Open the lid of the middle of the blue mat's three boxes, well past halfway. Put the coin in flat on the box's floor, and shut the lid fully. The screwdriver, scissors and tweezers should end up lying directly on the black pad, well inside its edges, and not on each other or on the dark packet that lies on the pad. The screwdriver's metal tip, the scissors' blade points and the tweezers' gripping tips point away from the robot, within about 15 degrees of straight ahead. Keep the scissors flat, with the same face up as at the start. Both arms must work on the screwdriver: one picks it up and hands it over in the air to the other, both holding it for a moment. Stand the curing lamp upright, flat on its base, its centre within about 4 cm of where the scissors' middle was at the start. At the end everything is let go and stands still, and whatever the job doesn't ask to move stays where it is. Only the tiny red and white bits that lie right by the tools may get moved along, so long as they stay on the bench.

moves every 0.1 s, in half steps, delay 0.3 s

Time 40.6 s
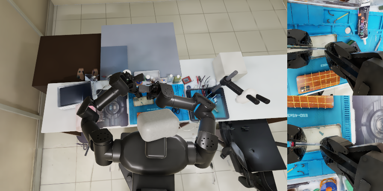C571 R509792346471595509500491600006e592733304 L500792346550583475500471404007e420737298

hold
R500498502500500502515
R500498502500500502515
R512474497500496500516
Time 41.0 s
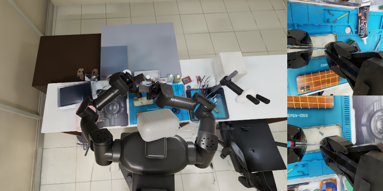C571 R509792346471595509500491600006e592733304 L500792346550583475500471404007e420737298

R522454493498494500509
R556470497498472500508 L462502494502508500494
R586498495496452500506 L425502487502518498494
R614518495494448496507 L421508481504534496494
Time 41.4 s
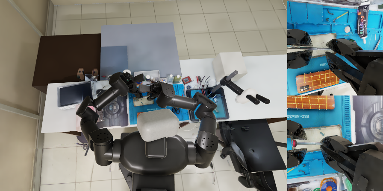C571 R510789346471595508499491600020e595731303 L500792345550583475500471404007e419736297

R610520495494448496505 L441510478508548494494
R608522495494448496507e562480460 L450512473508556494494
R608522495494448498505e546486467 L451512477510556493494
R606522496494448498507 L451510479510556493494e486474507
